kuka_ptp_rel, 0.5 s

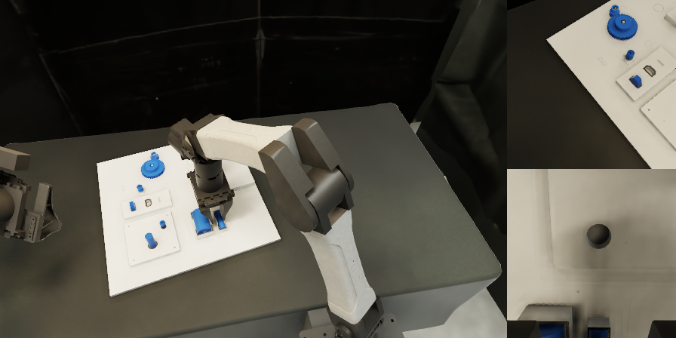R joints 34 120 93 -58 1 25, 303 -27 29, 7 2 -100, 17 -99 -1, 25. L joints 25 73 61 -49 32 45, 284 311 146, 59 -31 -74, -47 -88 -1, 74. Camera -123 -30 716, 63 -12 -77, -18 -98 0

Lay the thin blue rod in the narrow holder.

R: PTP_REL {A1 0.19, A2 -3.53, A3 -0.68, A4 -0.30, A5 0.45, A6 0.12}
R: GRIP(20.6)
